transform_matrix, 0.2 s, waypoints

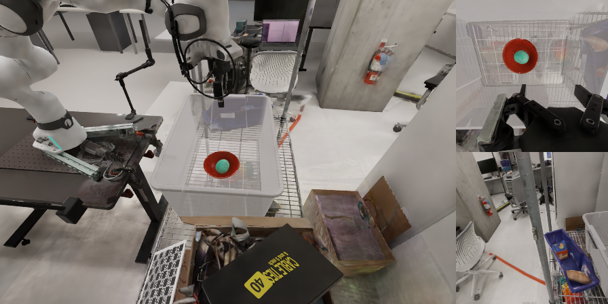R 730 66 321, 7 1 -100, -5 100 0, 88. Camera 844 -593 720, -10 70 -71, 99 14 0
matrix: -0.996 -0.048 0.073 0.730 -0.048 0.999 0.005 0.066 -0.074 0.002 -0.997 0.321; gripper: 0.088

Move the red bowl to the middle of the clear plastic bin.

done
